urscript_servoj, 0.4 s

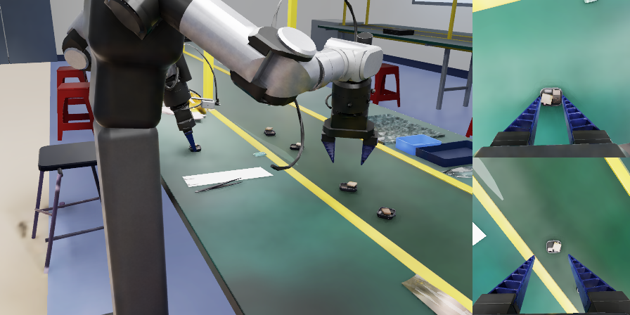R joints -51 -43 36 -78 -63 76 -113, 477 -182 85, 21 28 -94, 82 -58 1, 70. L joints 25 44 -17 -137 18 70 65, 188 261 14, 33 -6 -94, -18 -98 0, 44. Camera -184 -1137 501, 33 88 -34, 94 -35 0
servoj([-0.8955, -0.7537, 0.6248, -1.3694, -1.0973, 1.3293, -1.9731]) # right
rq_move(82) # right
servoj([0.4294, 0.7742, -0.3049, -2.3967, 0.3116, 1.2278, 1.1367]) # left
rq_move(146) # left

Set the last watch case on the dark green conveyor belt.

servoj([0.4312, 0.7806, -0.2919, -2.4331, 0.3219, 1.2603, 1.1302]) # left
rq_move(165) # left
